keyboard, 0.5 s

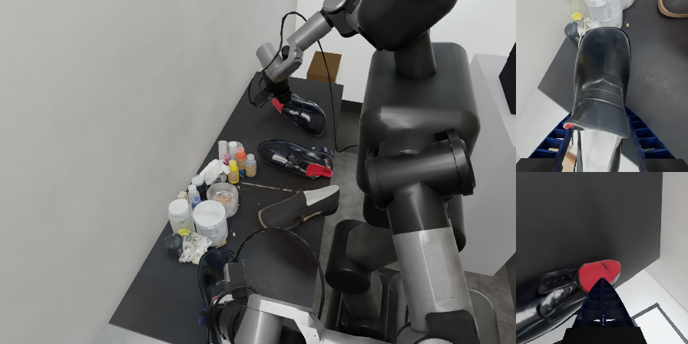R 94 827 1216, 12 86 50, -56 -35 75, 0. L -81 834 360, -30 81 50, 95 21 24, 77. Camera 922, 0 71 70, 100 0 0

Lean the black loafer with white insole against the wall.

R> d33 r19 w16 k1 j3 L> a64 r19 s9 i13 q14 j8 x41
